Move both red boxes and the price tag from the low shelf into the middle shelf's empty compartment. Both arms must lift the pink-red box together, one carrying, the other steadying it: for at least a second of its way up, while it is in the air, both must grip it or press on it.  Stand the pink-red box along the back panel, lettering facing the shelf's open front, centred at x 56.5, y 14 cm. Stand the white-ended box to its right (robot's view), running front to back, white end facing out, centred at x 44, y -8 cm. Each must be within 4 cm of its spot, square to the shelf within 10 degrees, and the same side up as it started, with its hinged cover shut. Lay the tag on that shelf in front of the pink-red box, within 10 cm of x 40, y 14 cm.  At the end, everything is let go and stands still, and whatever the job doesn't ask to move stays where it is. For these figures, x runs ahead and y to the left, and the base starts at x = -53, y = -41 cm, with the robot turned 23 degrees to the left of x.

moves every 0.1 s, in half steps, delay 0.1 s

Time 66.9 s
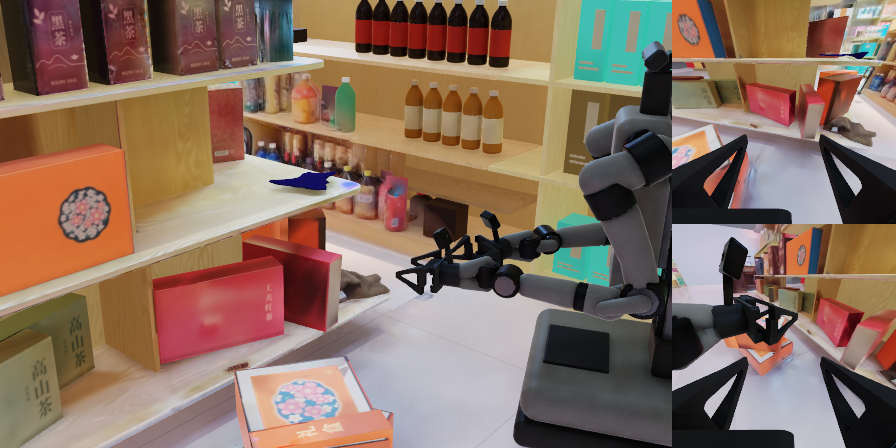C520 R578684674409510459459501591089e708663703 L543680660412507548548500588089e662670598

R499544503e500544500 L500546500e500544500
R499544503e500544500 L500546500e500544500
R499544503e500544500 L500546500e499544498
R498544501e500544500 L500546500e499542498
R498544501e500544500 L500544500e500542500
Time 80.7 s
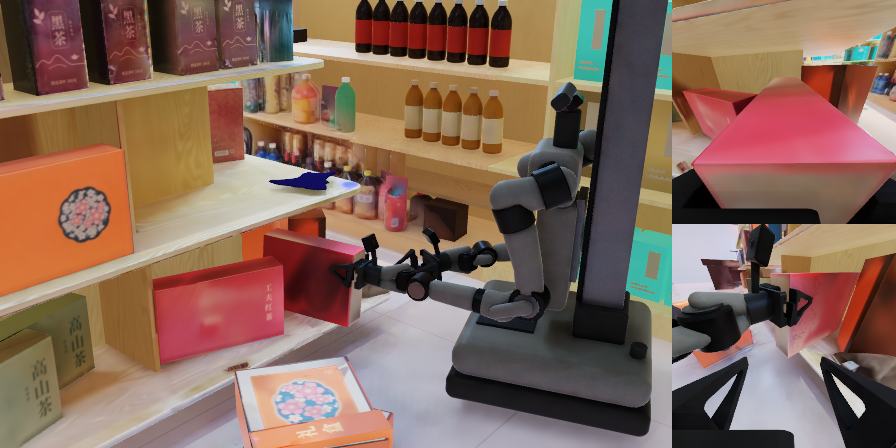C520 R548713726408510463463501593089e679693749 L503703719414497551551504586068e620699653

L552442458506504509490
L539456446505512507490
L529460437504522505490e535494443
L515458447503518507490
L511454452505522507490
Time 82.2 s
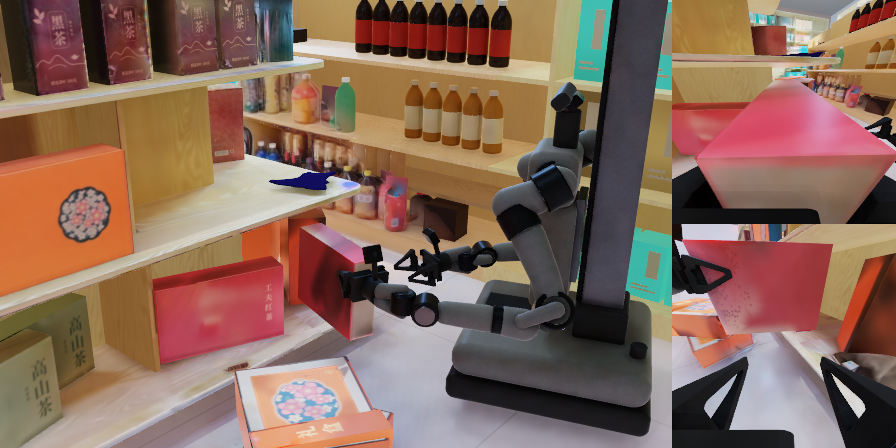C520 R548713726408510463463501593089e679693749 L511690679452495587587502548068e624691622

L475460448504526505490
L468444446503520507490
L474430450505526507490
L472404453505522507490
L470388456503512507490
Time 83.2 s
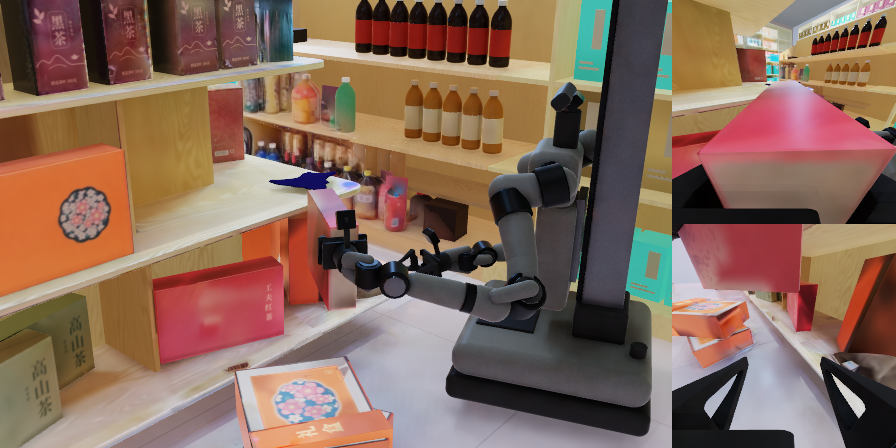C520 R548713726408510463463501593089e679693749 L502656659480493598598499520068e601675611

L493352499503502507490
L496352500501502508490
L495352498501502508490
L494354496503500507490
L494358496503498507490e452442500
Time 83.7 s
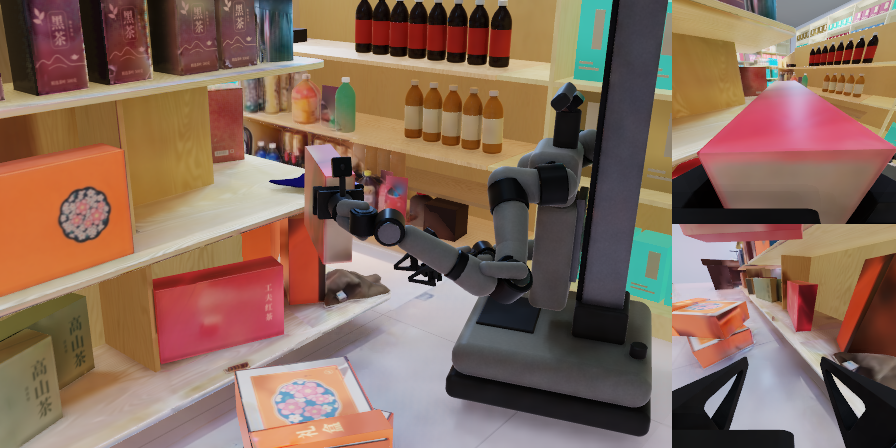C520 R548713726408510463463501593089e679693749 L500626659482493598598500518067e592663607

L482384509505490507490e460458507
L478406530503486507490
L479446556503482503490
L486470572503484503490
L493476580503486507490
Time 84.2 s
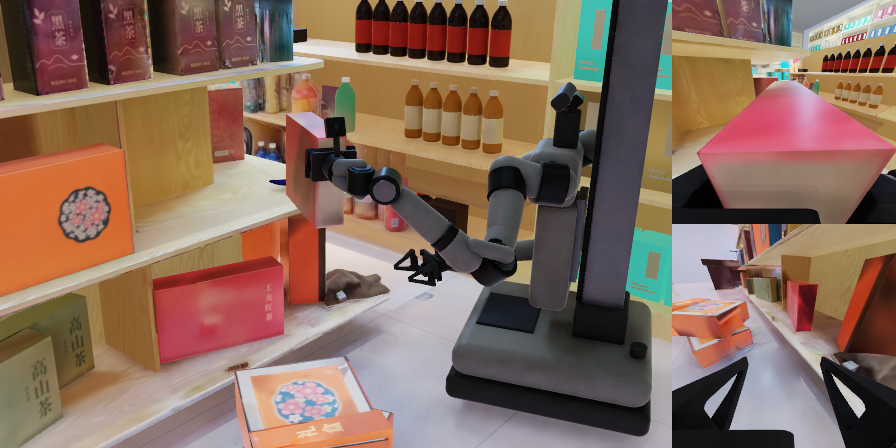C520 R548713726408510463463501593089e679693749 L493609665470494595595500530067e584655609

L490478577503484507490
L489476574503482507490
L487478574503482507490
L496476549503488507490
L494472550503490507490
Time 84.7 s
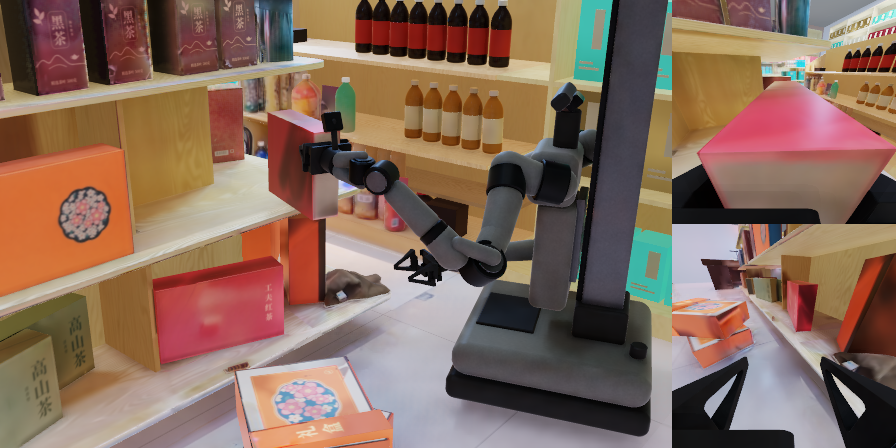C520 R548713726408510463463501593089e679693749 L488610682457494590590500544067e580658615

L485472560503486507490
L486476577503486507490
L497470553504492509490
L493464546504490511490
L482464557504488511490e472500544
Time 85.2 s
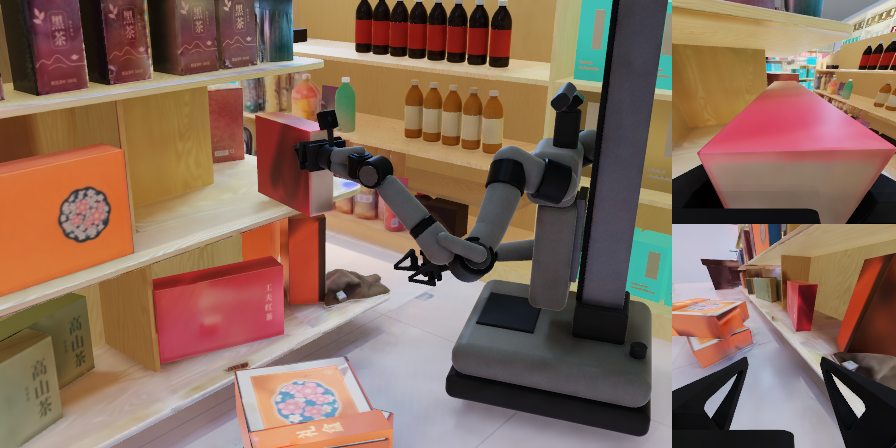C520 R548713726408510463463501593089e679693749 L483612695447496585585500553067e575658621

L480472573506488509490
L486472546507492506490
L475472534505488507490
L466476544505484507490
L468480565505484507490
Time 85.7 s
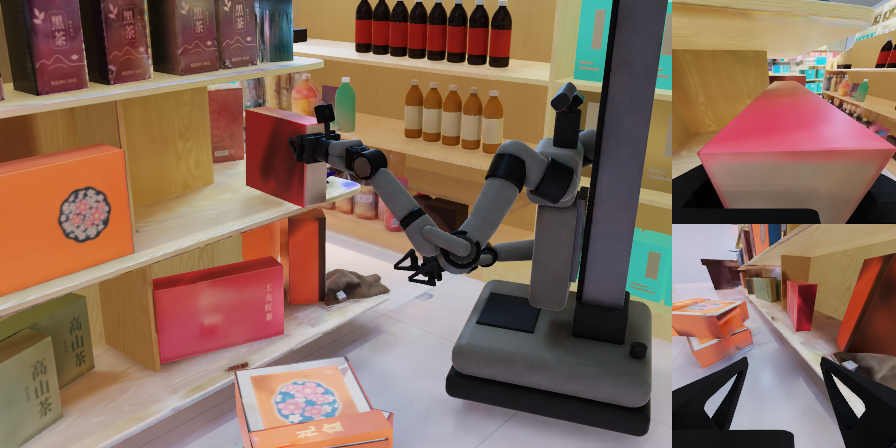C520 R548713726408510463463501593089e679693749 L478612710440495580580502560067e570658631

L484474545507492506490
L481468540507490508490
L471468546506486509490
L470476564505486507490
L474478569507488506490
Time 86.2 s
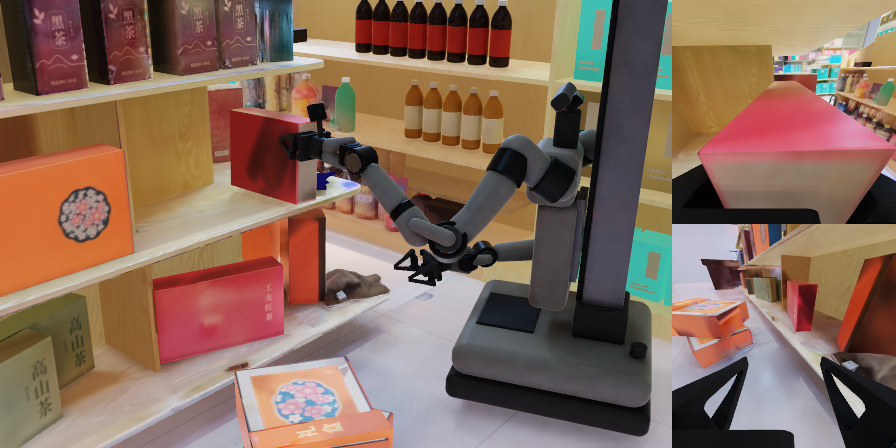C520 R548713726408510463463501593089e679693749 L472615723432496574574503568067e565656642

L474470558507486508490
L483466537505490507490
L493474525505494507490
L493486516504494505490
L496498510503496503490
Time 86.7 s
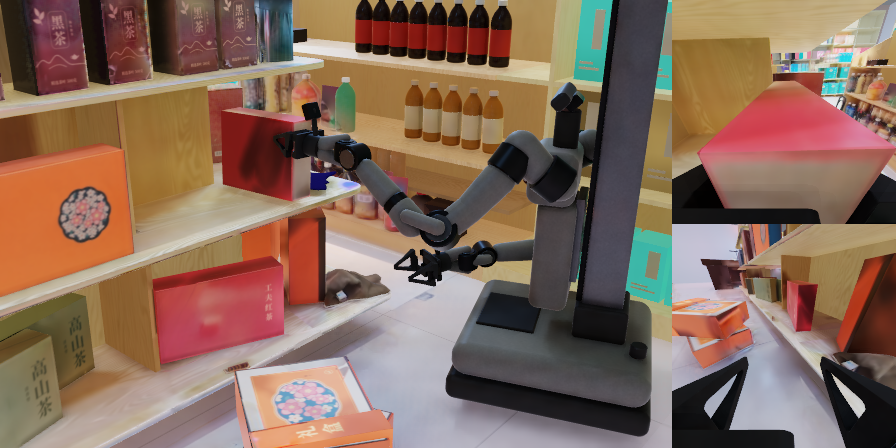C520 R548713726408510463463501593089e679693749 L467617734427495569569503573067e563653652

L500502504e505514513
L500502500e506518510
L499504498
L502506499
L502508499500500500490
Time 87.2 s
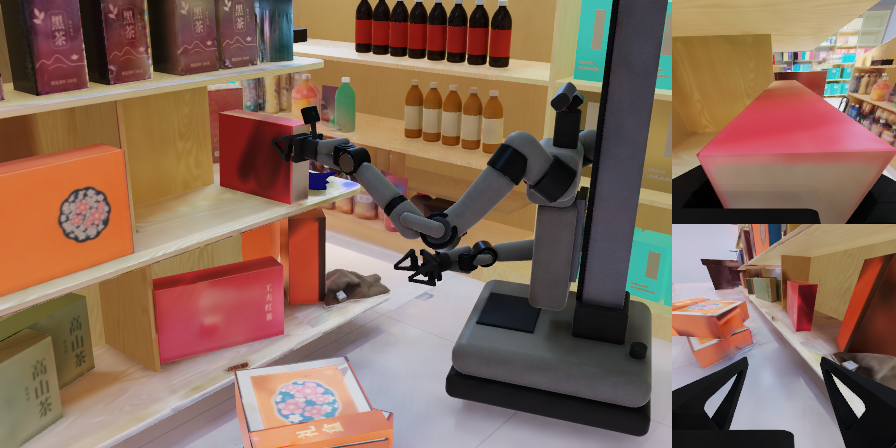C520 R548713726408510463463501593089e679693749 L466619735426494567567502574067e563655655

L502512499
L502516499
L502520499497500499490
L502516499
L501514502
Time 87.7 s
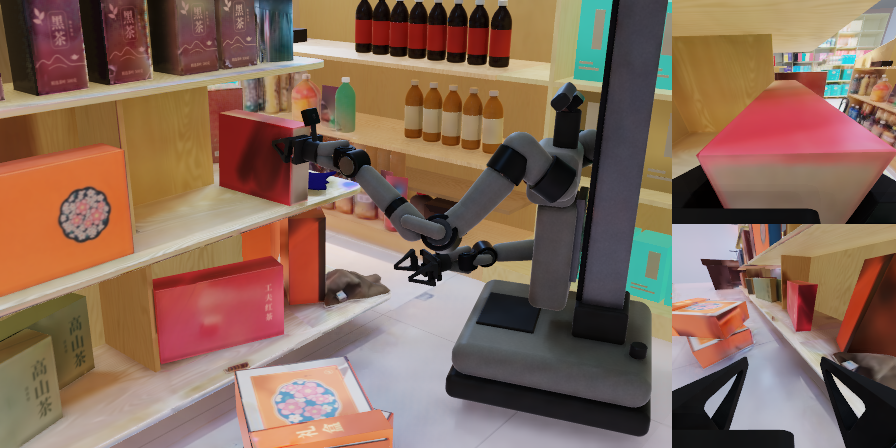C520 R548713726408510463463501593089e679693749 L466620735426493567567502574068e564656654

L501514502
L503514501
L501514502
L501514502
L501512502
L501512502
L500512500
L500506500
L500504500
L500504500e502508506
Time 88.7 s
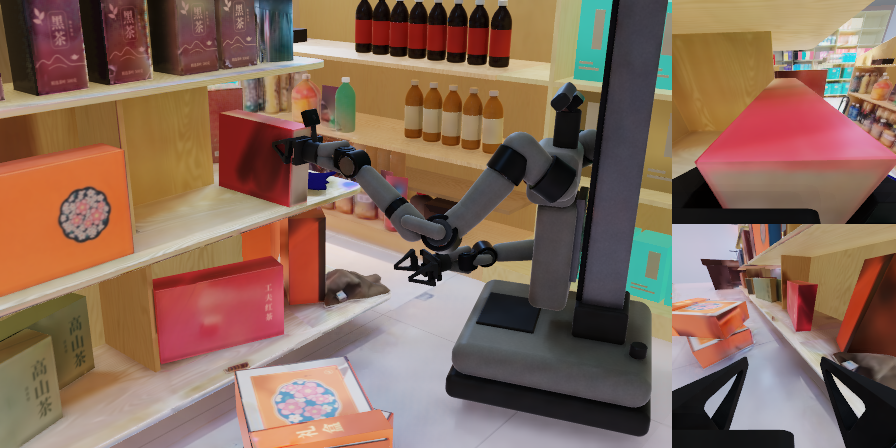C520 R548713726408510463463501593089e679693749 L466621735426494567567503574068e564656654

L500504500e502508506
L499506498
L500504500
L499504498
hold
L500504500
L500504500
L500504500
L500504500502500499523
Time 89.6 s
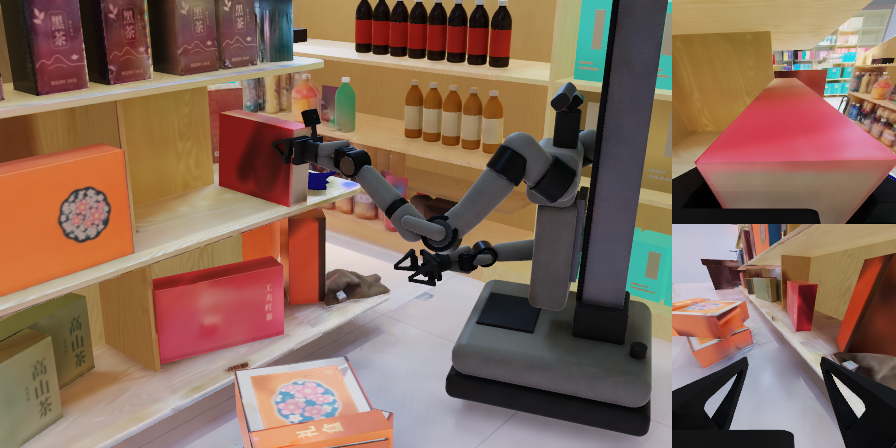C520 R548713726408510463463501593089e679693749 L466621735426494567567503574067e564657655

L501504497502500499523
L502504499500500500521
L504478500
L521470487502500506500
L534478473
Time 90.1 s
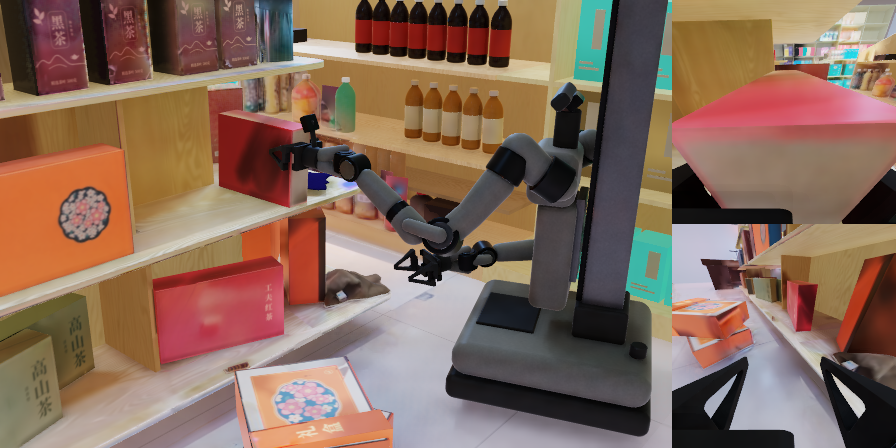C520 R548713726408510463463501593089e679693749 L467624735426497567567502574088e565659654

L550490452
L554498435
L562498430e539554456
L566498428e543554461
L554510424499504498500
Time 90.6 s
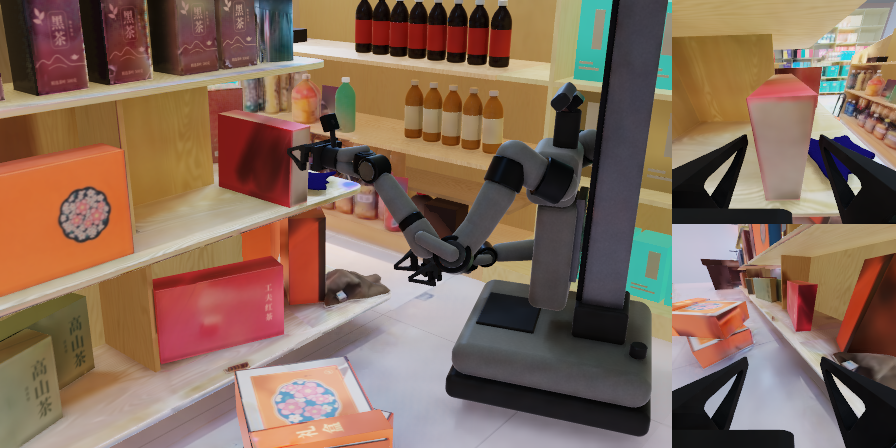C520 R548713726408510463463501593089e679693749 L480622722426496567567503574088e571667644

L536522419496512495500
L514534402490516491500
L509538399487520490500
L506540396487520488500
L504544397488520487500
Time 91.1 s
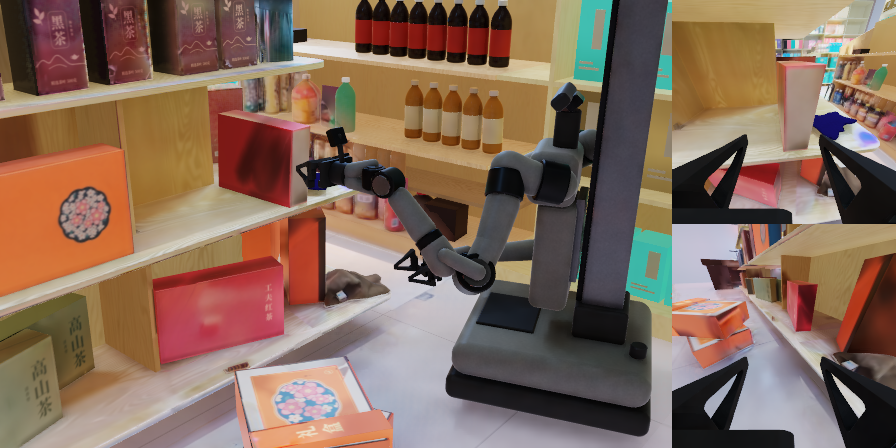C520 R548713726408510463463501593089e679693749 L486627702434503575575502566088e579671630

L503554400488518487500
L494566395488514487500
L499568401490514491500
L500570403491512493500
L502580409491510493500
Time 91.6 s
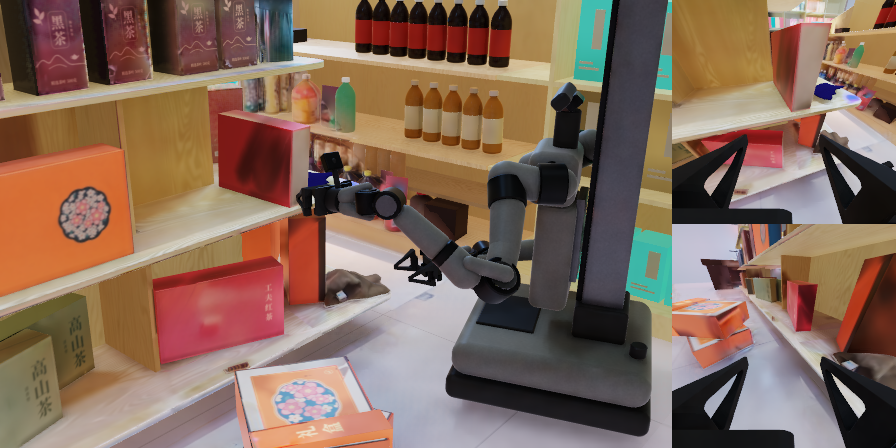C520 R548713726408510463463501593089e679693749 L489641676450517585586500551088e589668613

L501584407491506495500
L501584407492506497500
L501584407492508497500
L501582407492508497500
L501578407490506497500
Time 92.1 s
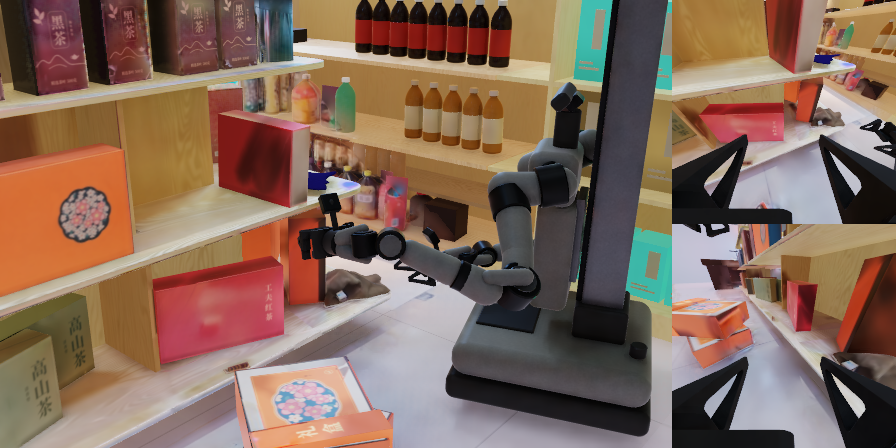C520 R548713726408510463463501593089e679693749 L490659658459524588590499543088e597668607

L501576407490506497500
L504576408493508499500
L503568421493508499500
L503562432492506497500
L501540448494504500500
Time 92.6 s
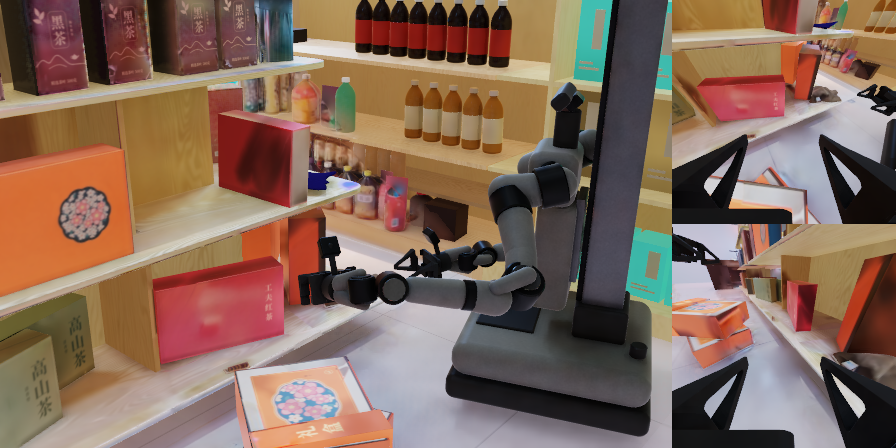C520 R548713726408510463463501593089e679693749 L492679637466530589593499535088e599667605

L496524458496502501500
L495510478
L495502487
L495496493
L495496493
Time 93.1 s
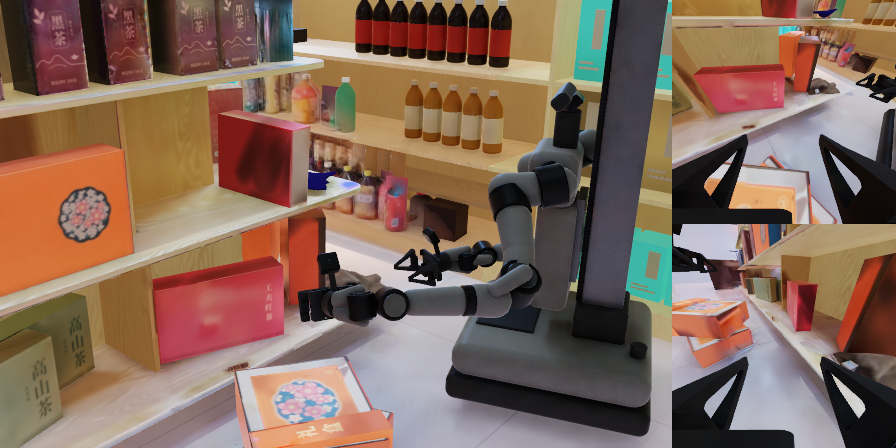C520 R548713726408510463463501593089e679693749 L493686630469532590594498533088e597666605

L497498493
L497498493
L497498493
L496498495
hold
hold
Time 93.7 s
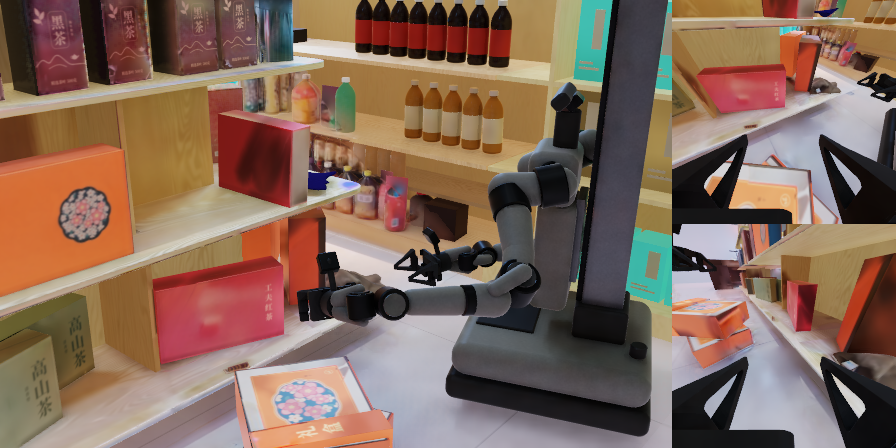C520 R548713726408510463463501593089e679693749 L492685629469533589594499533088e597665605

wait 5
B505501499
B510503499
B514505499
B517507499
B517508499
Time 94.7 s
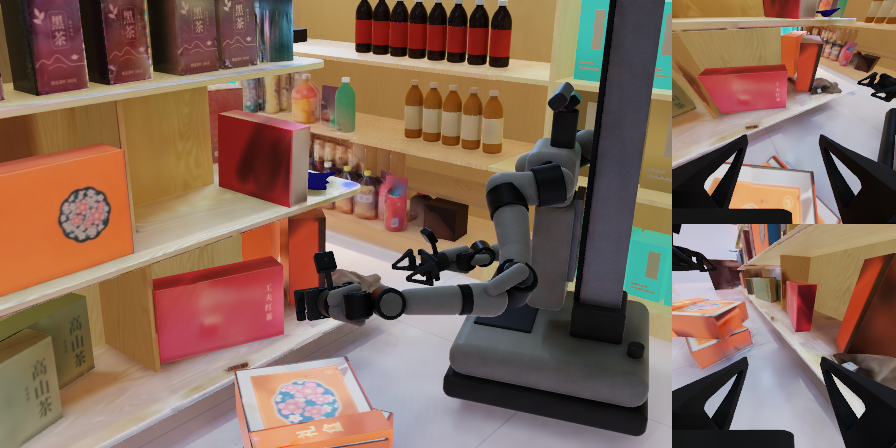C520 R546713726408510463463501593089e677693750 L490685629469533589594499533088e595665605

B517509499
B517509499
B517509499
B518508498
B518508498
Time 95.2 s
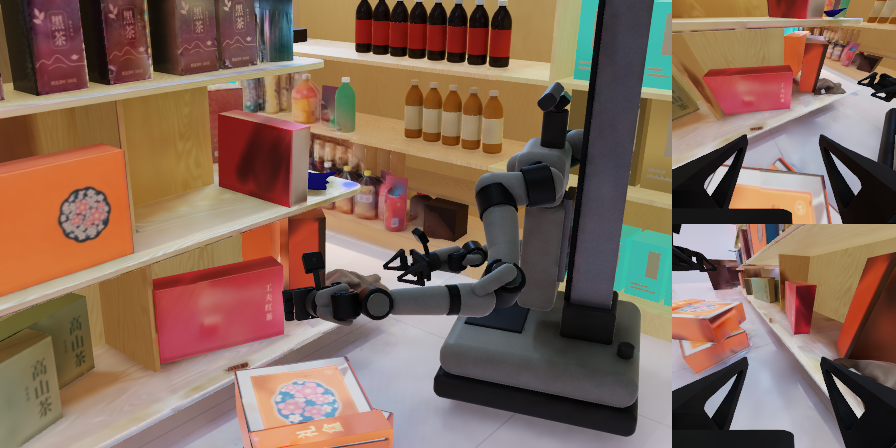C520 R540713726408510463463501593089e671693749 L484685629469533589594499533088e588665605

B518508498
B518508498
B517509499
B517509499
B517509499
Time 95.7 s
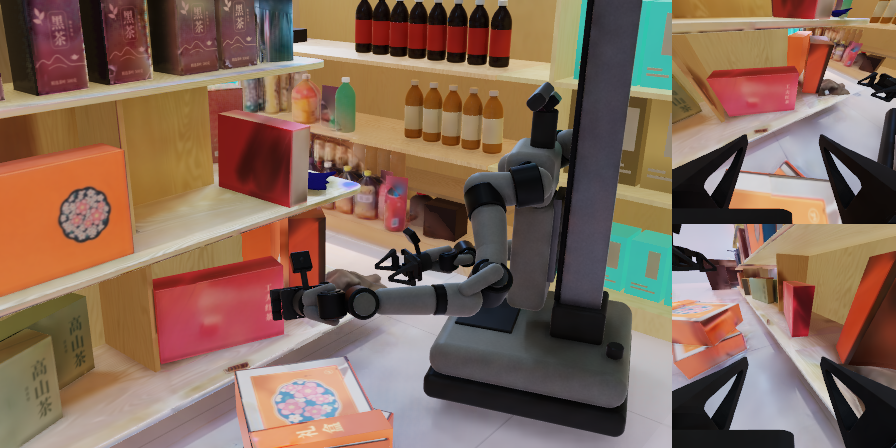C520 R534713726407510464464501593089e666693749 L478685630469533589594499533088e582665605

B518508498
B518508498
B518508499
B517508499
B517508499
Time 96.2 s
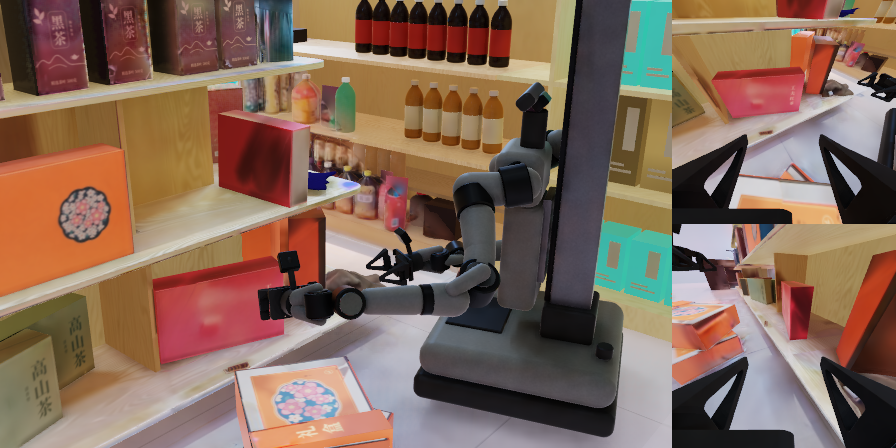C520 R527713727407510464464501593089e659693749 L470685630469533589595499532088e575665605

B517508498
B517509498
B518509498
B518509499
B518508499
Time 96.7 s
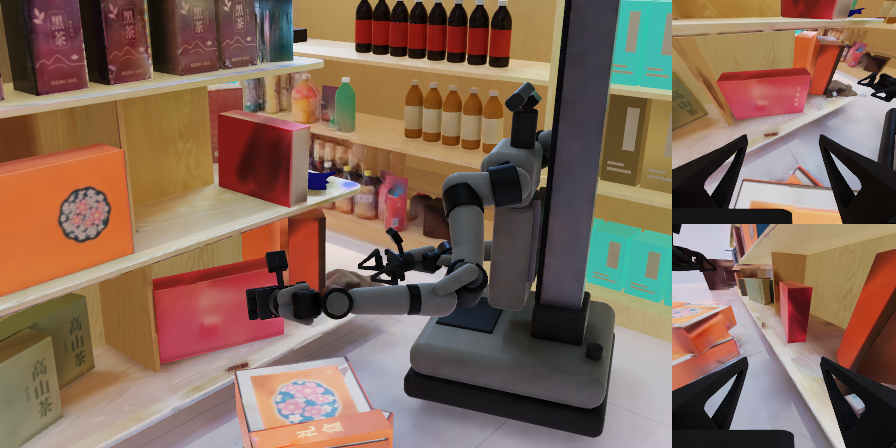C520 R521713727407510464464501593089e653693748 L464685630470533590595499532088e569665605

B518508499
B517508498
B517508498
B517509499
B517509499
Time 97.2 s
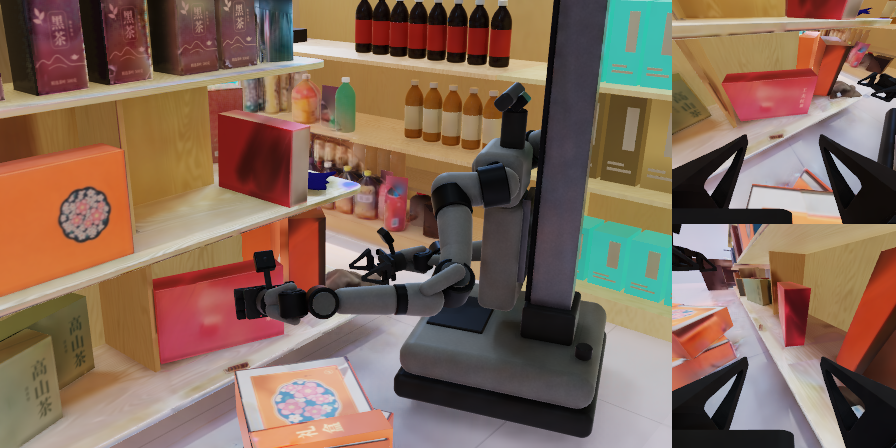C520 R516713727407510465465501594089e647693748 L458685631470533590595499532088e563665605

B518509498
B518508498
B518508499
B518508499
B517508499
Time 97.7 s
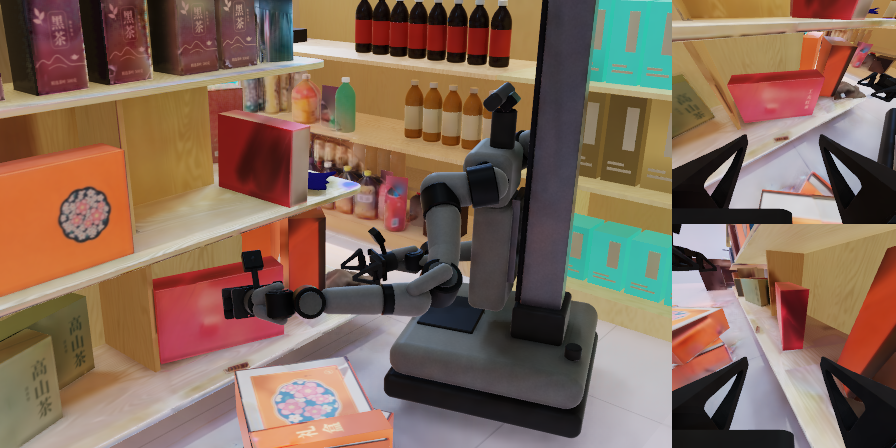C520 R509713727407510465465501594089e641693748 L451685631470533590595499532088e555665605

B517509498
B517509498
B517509499
B518508499
B518508499
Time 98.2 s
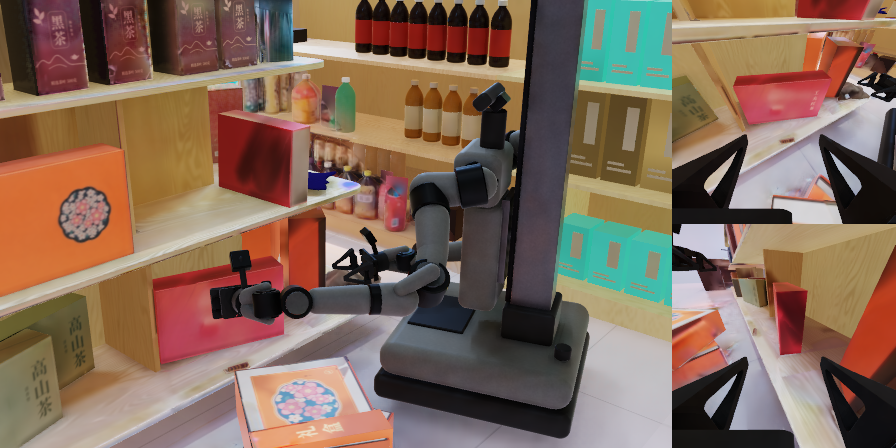C520 R503713727407510465465501594089e635693748 L445685631471533590595499531088e550665605

B518508498
B518508498
B517509498
B517509498
B517509499
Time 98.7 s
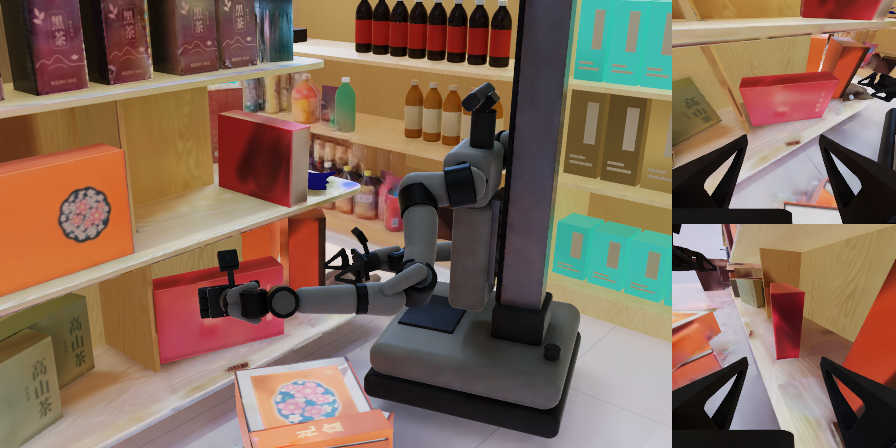C520 R497713728407510466466501594089e629693748 L438685632471533590595499531088e542665605

B517508499
B518508499
B513506499
B509504499
B505503499
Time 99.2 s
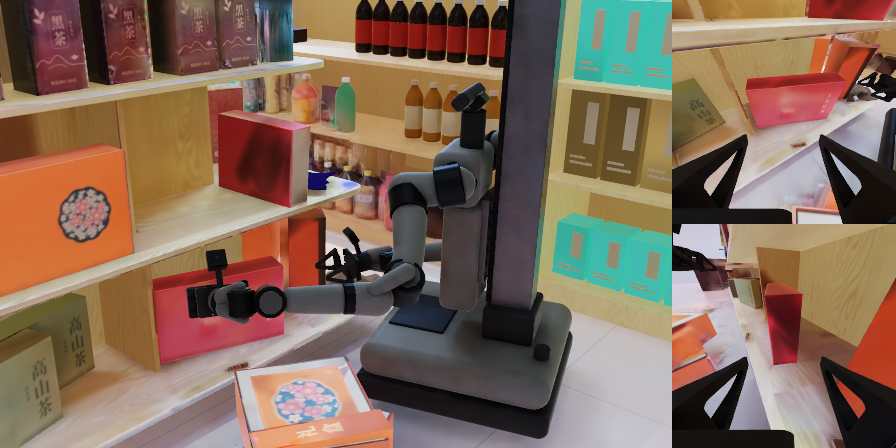C520 R491713728407510466466501594089e623693747 L432685632471533590595499531088e536665605

hold
hold
hold
hold
R482500488499504503500 L500502496498500501460
R465502476498506505500 L500500489498500501460
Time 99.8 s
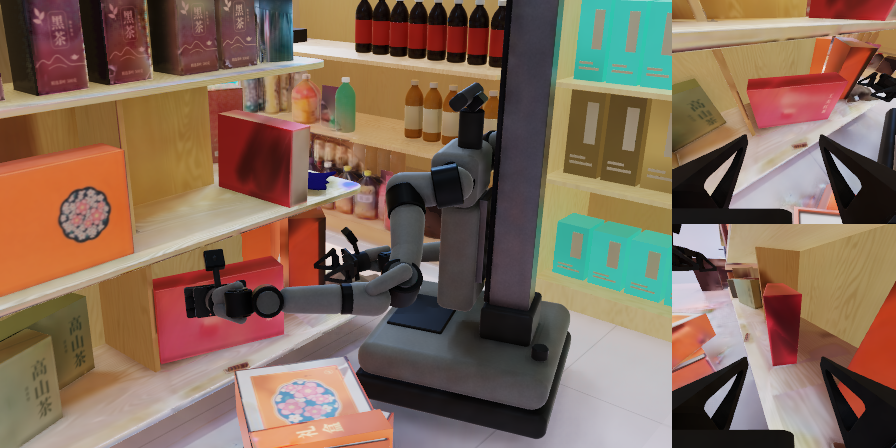C520 R490713728406510466466501594089e621693746 L431685632471533590595500530082e535665605

R449500463497510508500 L500502489498498501460
R440498463498514510500 L499500494498498501460
R451494469497510508500 L499500498500500500461e500488491
R449492472498508510500 L500498500500500500476e500486489
R444496472498510510500
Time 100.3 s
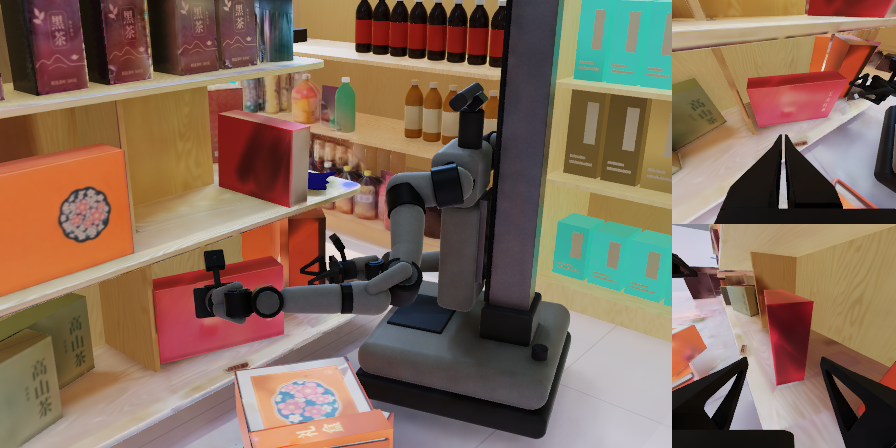C520 R479713719404504473473501596089e611697738 L431685632472534590596500530001e535664605

R443498466497510508500 L498502496
R449490483499508507500
R455494507500506504500
R462494512
R470496511
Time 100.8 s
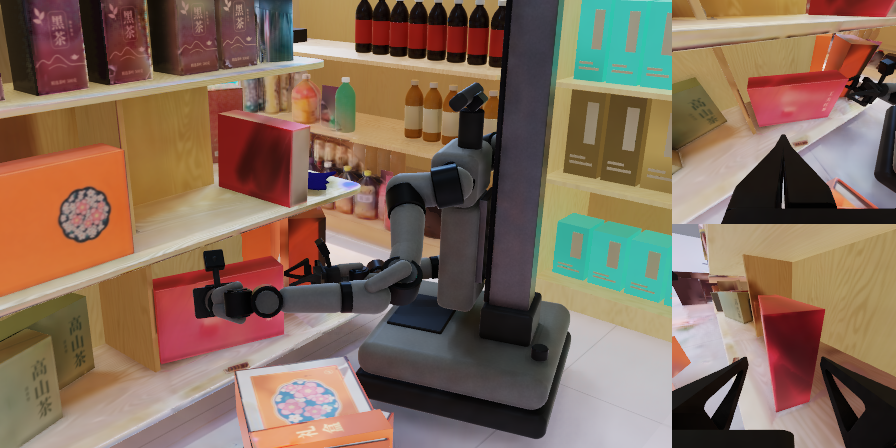C520 R468713715402500478478502598089e601699733 L431685631472534590595500530000e535663604

R480498509 Le500488491
R484502509501502502500 Le500486489
R485502511
R483502512
R483498512 L500504500
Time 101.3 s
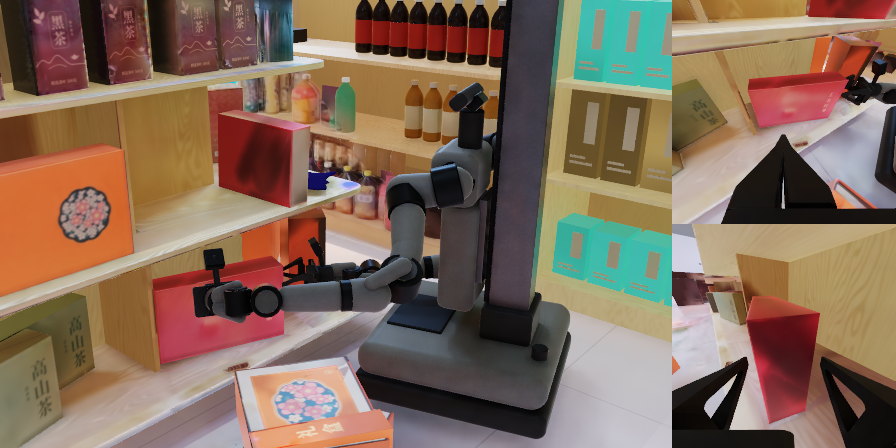C520 R463713717402499480480501598089e596698732 L431685631471533590595500530000e535662603

R483500512500502500500
R488500507
R493502503
R497502503
R497504503
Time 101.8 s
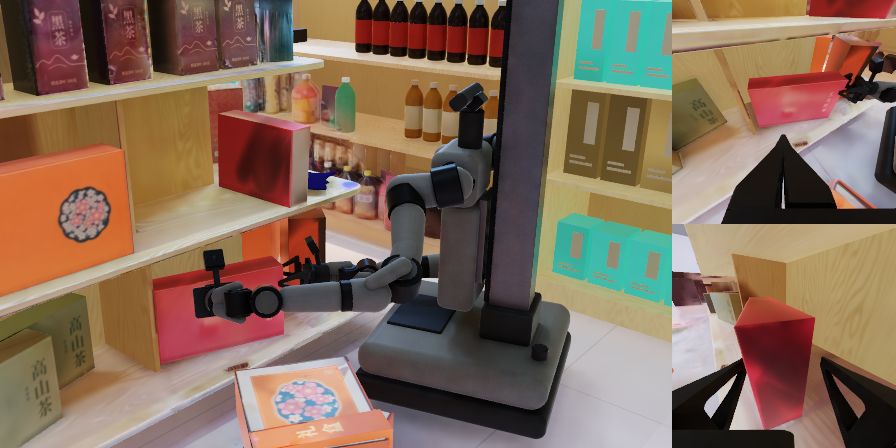C520 R461712718402499481481501598089e594698732 L431685631471533590595500530000e535662603

R497502503
R497504503
R499502503
R499502503
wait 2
R496502502500496500500
R493502499500492500500
R490500498500488500500
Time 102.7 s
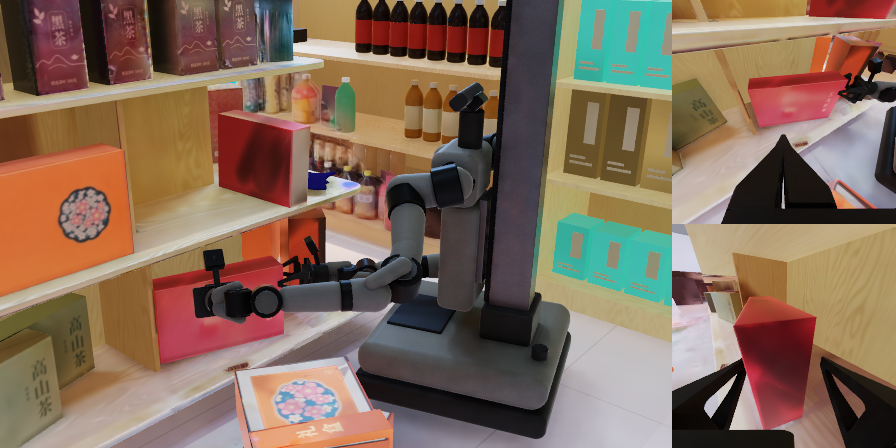C520 R460713718402500479479501598089e593698733 L431685631471533590595500530000e535662603

R492500497500488500500
R492500497500488500500
R491500495498488501500
R493500494499486503500
R493500494501488502500
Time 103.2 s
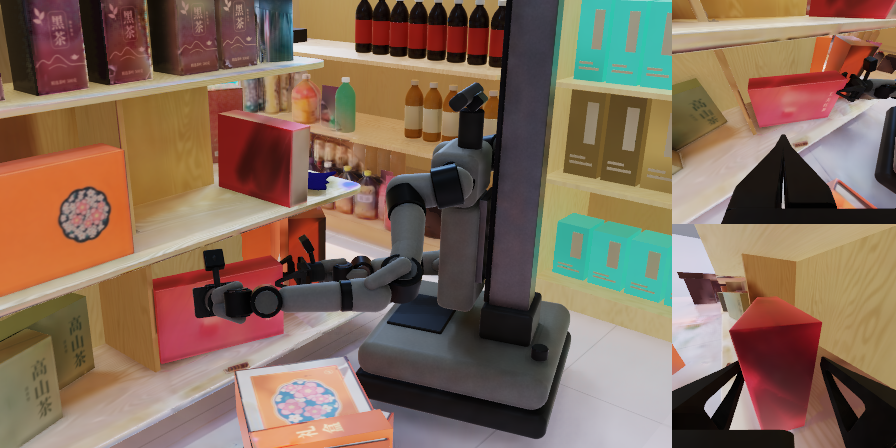C520 R457712718405499469469501595089e589697735 L431685631471533590595500530000e535662603

R484500489500488500500
R477500482500488500500
R470500476500488500500
R468490472499490503500
R470490476499492503500
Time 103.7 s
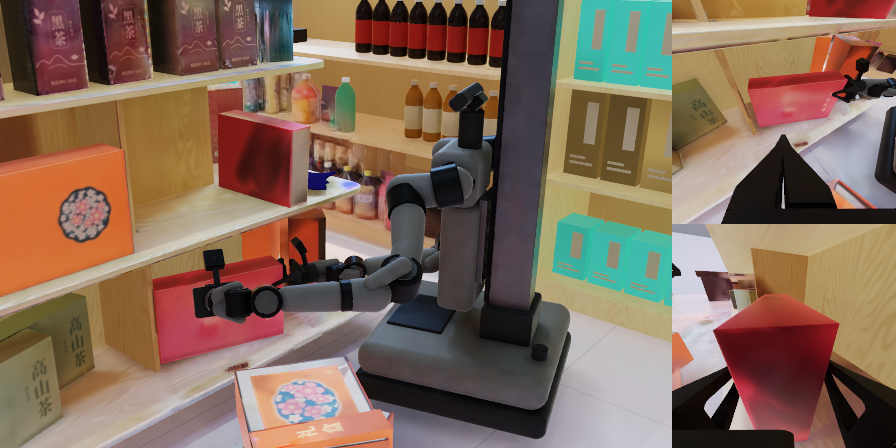C520 R452714715408500461461501592089e584696737 L431685631471533590595500530000e535662603

R479494481499494503500
R485496485499494503500
R487496486
R487496486500496500500
R487496486500494500500
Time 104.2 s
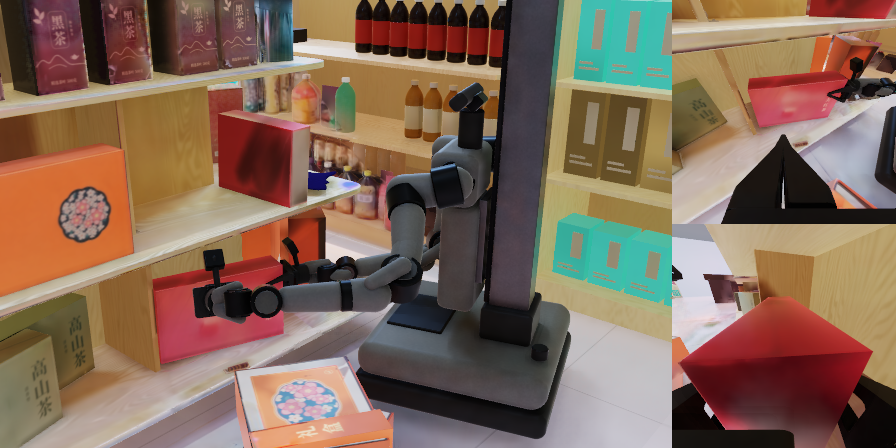C520 R448713712410499457457502590089e578694737 L431685631471533590595500530000e535662603

R489498485501494502500
R490500487
R495500489
R499500492
R500500496
